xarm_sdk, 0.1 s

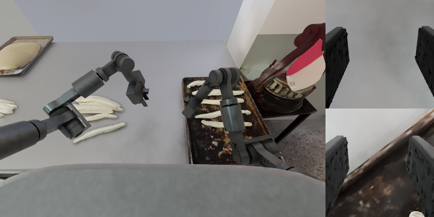R 526 -128 145, 18 19 -97, 81 -58 4, 37. L 597 118 148, 2 -27 -96, -100 6 -4, 42. Base. Camera 63 -2 808, 59 2 -81, 2 -100 -1
right.set_servo_cartesian([525.7, -128.1, 145.3, 177.9, -14.9, 54.9])
right.set_gripper_position(335)
left.set_servo_cartesian([597.3, 117.6, 148.3, -177.8, -15.3, -93.8])
left.set_gripper_position(377)
base.move(0.0, 0.0, 0.0)

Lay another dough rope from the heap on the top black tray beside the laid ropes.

right.set_servo_cartesian([525.6, -128.2, 145.2, 177.9, -14.9, 54.9])
left.set_gripper_position(375)
base.move(1.3, 9.2, 1.0)
